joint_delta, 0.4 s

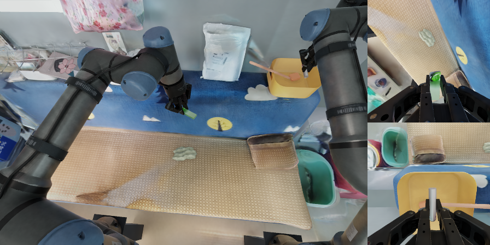R joints -82 -120 -41 -109 90 187, 695 -441 924, -1 0 -100, 1 100 0, 14. L joints -107 -99 -74 -98 79 -78, 471 62 905, -7 -18 -98, 87 -50 3, 22. Camera 79 -2 1510, 48 8 -87, 9 -99 -5

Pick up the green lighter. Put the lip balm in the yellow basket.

R494540287676500494486 L500500500500500500479
